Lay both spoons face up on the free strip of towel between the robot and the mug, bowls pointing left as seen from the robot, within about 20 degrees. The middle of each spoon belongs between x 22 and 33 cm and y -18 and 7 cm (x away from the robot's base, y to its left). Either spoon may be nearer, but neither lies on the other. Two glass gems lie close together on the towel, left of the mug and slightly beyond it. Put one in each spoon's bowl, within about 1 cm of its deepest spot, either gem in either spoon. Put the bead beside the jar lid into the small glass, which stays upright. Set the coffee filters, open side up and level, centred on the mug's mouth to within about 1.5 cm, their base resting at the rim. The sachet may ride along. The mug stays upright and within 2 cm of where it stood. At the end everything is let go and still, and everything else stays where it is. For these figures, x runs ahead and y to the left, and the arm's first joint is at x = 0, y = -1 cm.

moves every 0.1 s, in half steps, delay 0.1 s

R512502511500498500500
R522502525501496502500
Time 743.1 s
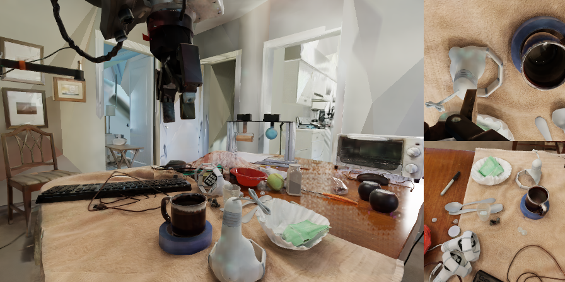C505 R485504343508600497451506587085e382397291

R543504545501492504500
R564506566501488504500
R567506569502488506500
R573510576502486508500
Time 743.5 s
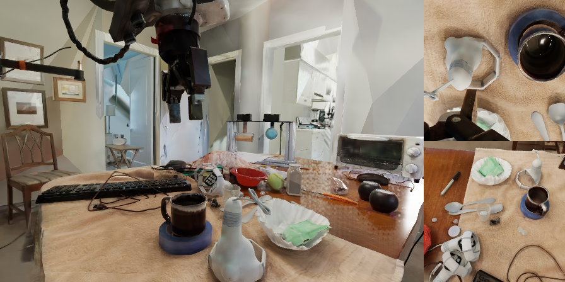C505 R489504348508600497448506585085e387395294

R578512579502486508500
R584512583502486508500
R568510567502490506500
R569510569502488506500
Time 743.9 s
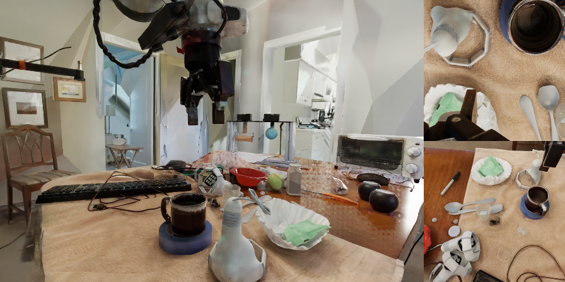C505 R498505357505600498443505582085e400393301

R570508571502488506500
R571504575504488505500
R558502560504490505500
R552504553502490506500
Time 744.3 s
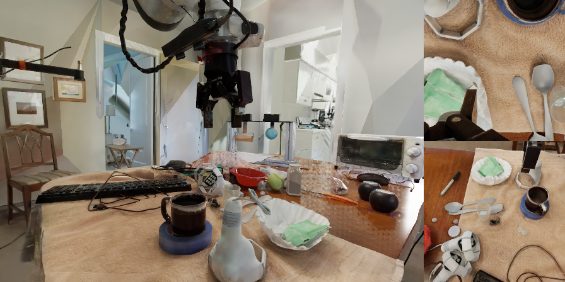C505 R506507366504600498439503579085e410394308

R543502545502492506500
R538500543502492506500
R530498537502494506500
R526498532502494506500
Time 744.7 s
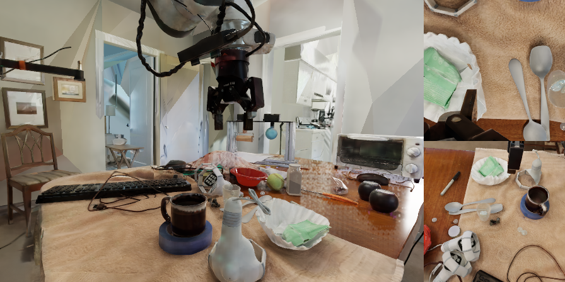C505 R512508371503600499436503577085e416395313

R521496527502494506500
R518494526502494506500
R516494524500496506500
R516494524500496506500
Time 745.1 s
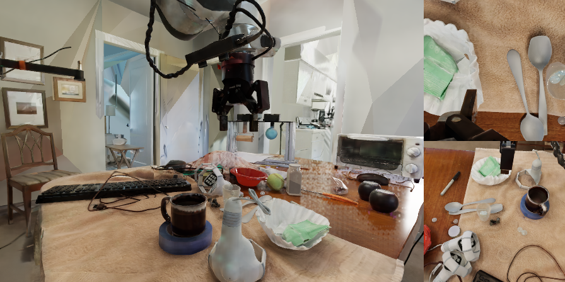C505 R515508374502600499435502576085e419396315

R516496524502496506500
R513496521502496506500
R509496516502496506500
R504494513
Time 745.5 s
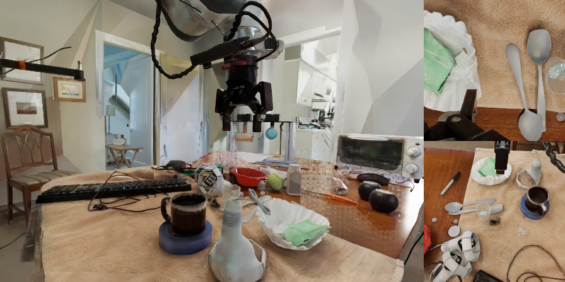C505 R516509375501600499434501575085e421396317

R503492510
R500492508
R500492508
R500492508
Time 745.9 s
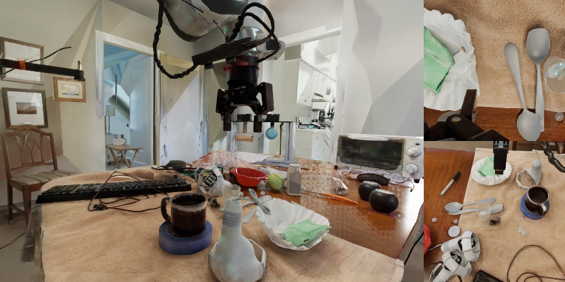C505 R517508376500600500434500575085e422397317

R502496506
hold
hold
hold
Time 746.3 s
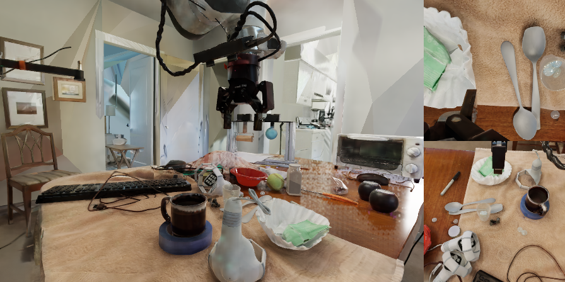C505 R517508377499600500433500574085e422397318

hold
hold
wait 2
R507506508499498498460
R513512517499496498460
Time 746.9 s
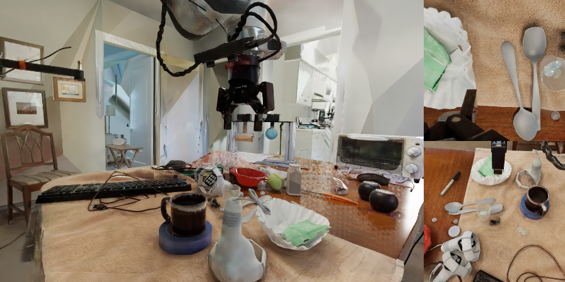C505 R517508377499600500433500574082e423397318

R526536530499492498460
R536560541499488498460
R536558537499490498460
R539570540501488498467
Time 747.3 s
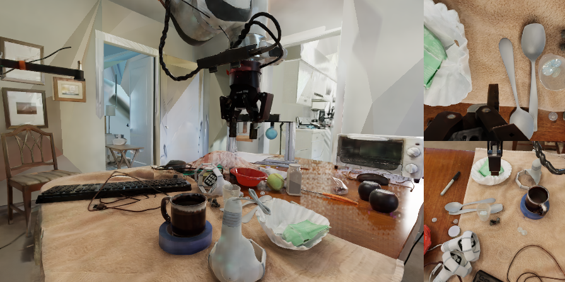C505 R519513380499600499430500571046e427399321

R543576544503488497476
R543578545503486497485
R542584550503484497494
R543588552503484497500
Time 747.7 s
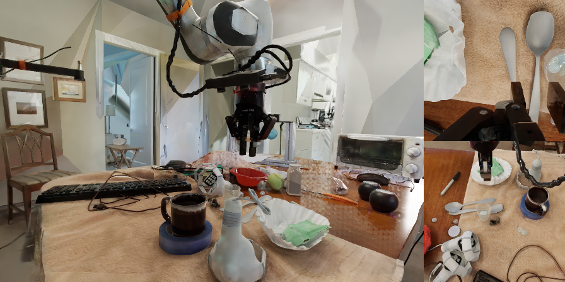C505 R523524385498600498425500567021e434404327

R543586552503484497500
R545586551503486497500
R542580548503486497500
R541570544505488496500
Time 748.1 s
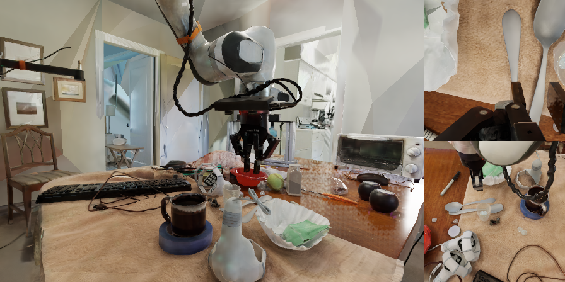C505 R527536390498600498420500561021e442410334

R535558540505490496500
R531546534505492496500
R528536529505494496500
R524526524505494496500
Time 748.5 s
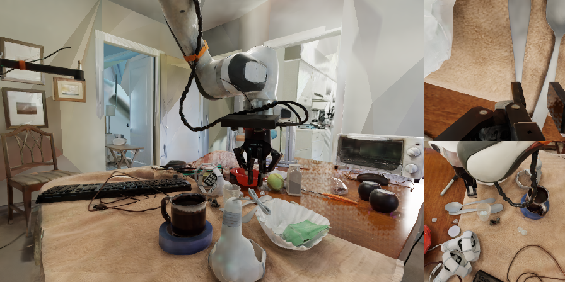C505 R530544394498600497418500557021e447416338

R521522521505496496500
R518518519505496496500
R518518518505498496500
R515516516505498496500
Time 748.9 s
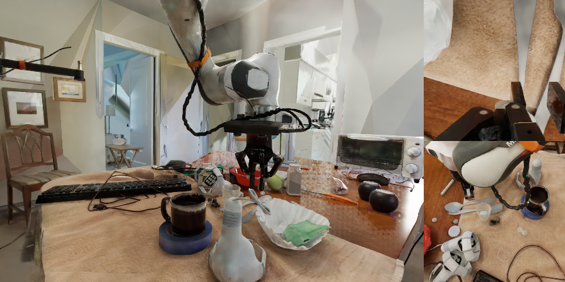C505 R532546396498600497417500555021e449419339

R515518516505500496500
R517518516505500496500
R515514514505500496500
R514510512505500496500
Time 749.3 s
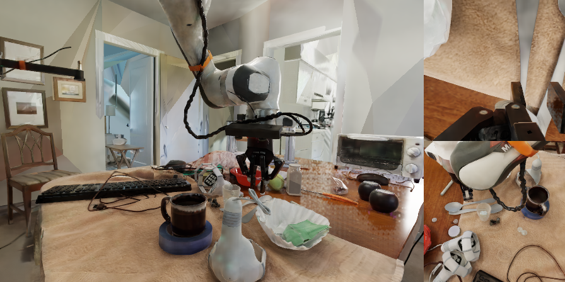C505 R533549396498600497416500555021e450420340

R512506511505500496500
R510504512505500494500
R509502510505500496500
R509502510505500496500
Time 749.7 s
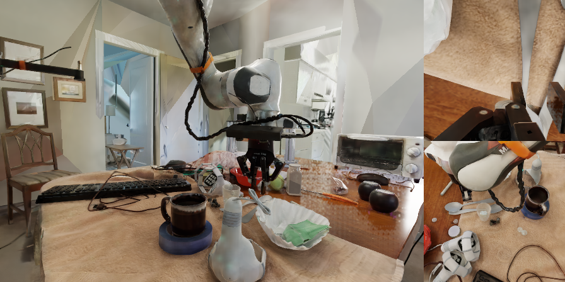C505 R533549397498600498416500555021e451421341

R506502506
R504502501
hold
hold
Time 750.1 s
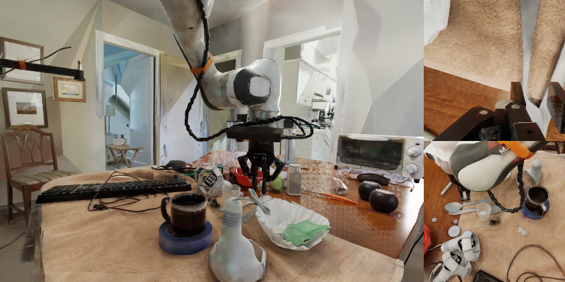C505 R534549398499600500417499555021e452421340

hold
hold
hold
hold
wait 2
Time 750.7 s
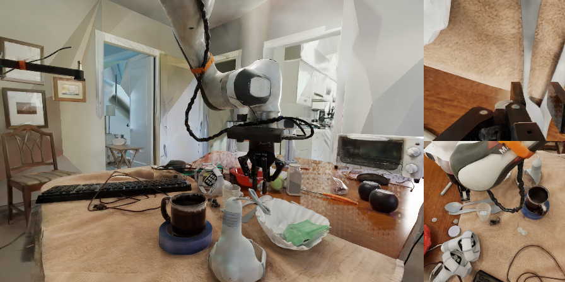C505 R534549398499600500416500555021e452421340

R500514500
R502528501
R505546503
R506558505
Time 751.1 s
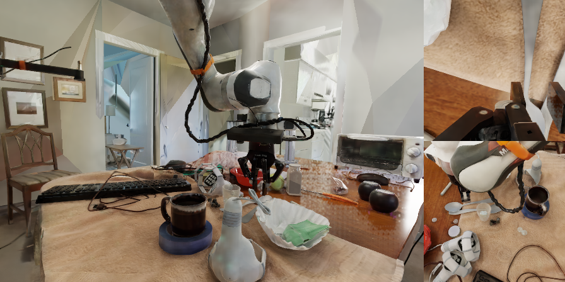C505 R534552398499600500416500555021e453422341

R507554504
R507546504
R510530505
R512518507
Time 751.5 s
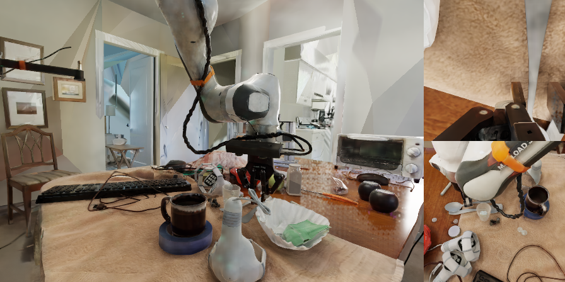C505 R533559398499600499416500555021e454425342

R512512507
R512510507
R512512507
R512514507
R512516507
R512518507
R512518507499500498479
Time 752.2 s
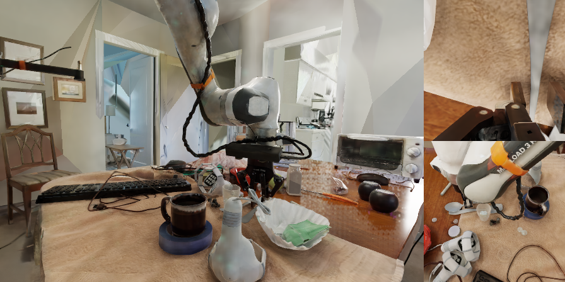C505 R534560398500600500416500554020e455426342

R512518505499500498479
R510518505500500500482
R507518504500500500491
R506518505500500500494
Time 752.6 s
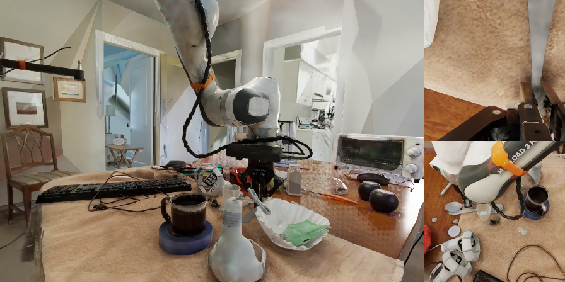C505 R534560398500600500416500554007e455426342

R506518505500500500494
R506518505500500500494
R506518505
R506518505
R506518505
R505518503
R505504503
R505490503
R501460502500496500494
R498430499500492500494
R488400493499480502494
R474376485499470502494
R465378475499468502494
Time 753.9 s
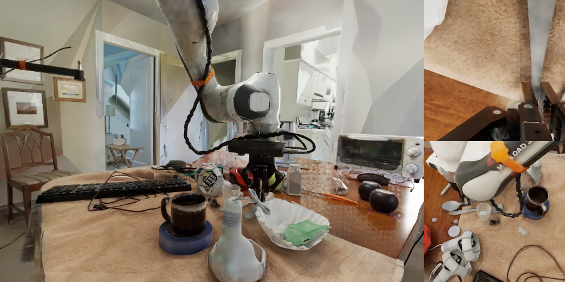C505 R536554400502600500412501548007e453424341

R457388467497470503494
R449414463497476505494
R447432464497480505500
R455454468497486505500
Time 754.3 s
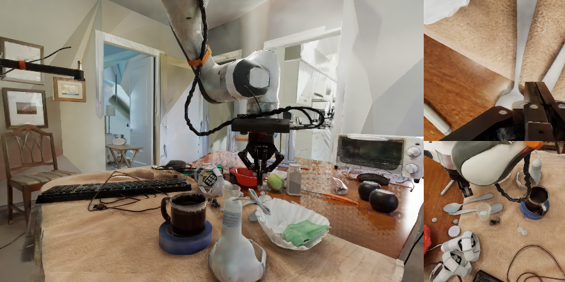C505 R534542398502600501407501536000e450417337

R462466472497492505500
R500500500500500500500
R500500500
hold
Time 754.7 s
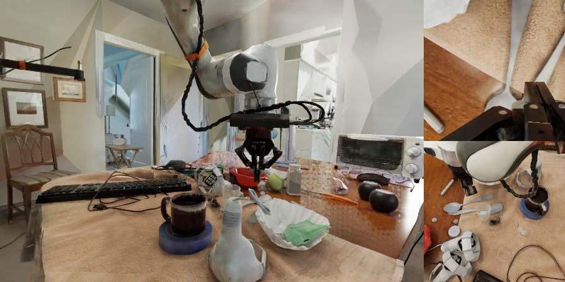C505 R532542397501600501406501533000e448416336

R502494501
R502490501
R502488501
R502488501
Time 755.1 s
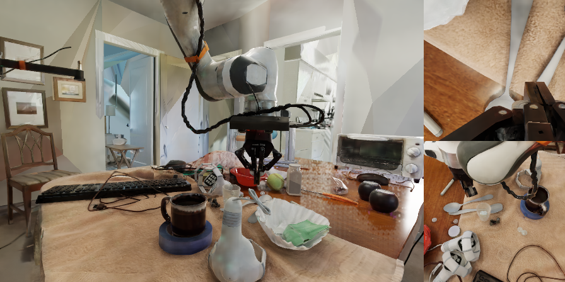C505 R532543397501600501406501533000e449416336

R507500504500504500524
R512514505500506500524
R519544507499512502521
R526570509499518502512
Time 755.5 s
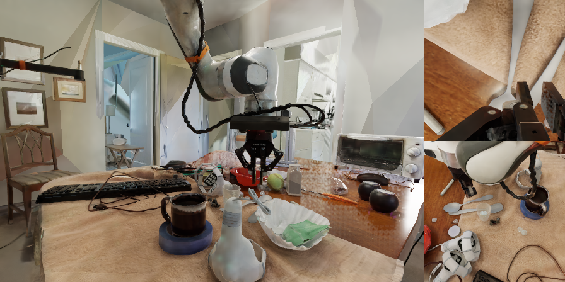C505 R533545397501600501407501536023e451419337

R528580510499518502500
R526580511499518502500
R521562508498512501500
R517544507500508500500
